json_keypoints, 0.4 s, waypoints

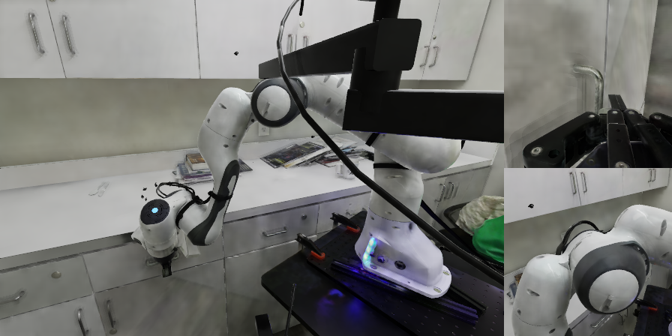R 518 434 -141, 43 -16 -89, -84 29 -46, 0. Camera -173 636 466, 71 -61 -34, -65 -76 0
{"arm": {"points": [465.9, 452.6, -34.1, 526.1, 431.0, -136.2, 509.1, 436.9, -145.4]}}

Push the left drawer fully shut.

{"arm": {"points": [439.5, 449.6, 12.6, 499.5, 427.2, -89.4, 482.6, 432.9, -98.6]}}
